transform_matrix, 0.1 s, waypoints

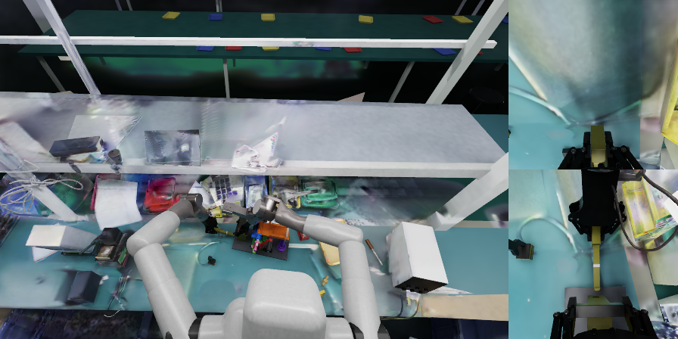R 456 140 128, 10 49 -87, 98 -19 0, 56. L 481 255 42, -6 -32 -95, 98 -19 0, 16. Camera -52 57 1192, 63 0 -77, 2 -100 1
right matrix: 0.162 0.982 0.097 0.456 0.853 -0.189 0.487 0.140 0.497 0.004 -0.868 0.128; gripper: 0.056
left matrix: 0.182 0.981 -0.063 0.481 0.928 -0.193 -0.320 0.255 -0.326 0.000 -0.945 0.042; gripper: 0.016

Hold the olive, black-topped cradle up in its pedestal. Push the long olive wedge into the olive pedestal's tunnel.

right matrix: 0.165 0.981 0.097 0.457 0.851 -0.191 0.489 0.140 0.498 0.001 -0.867 0.133; gripper: 0.015
left matrix: 0.196 0.978 -0.066 0.477 0.923 -0.206 -0.324 0.242 -0.330 0.002 -0.944 0.042; gripper: 0.000
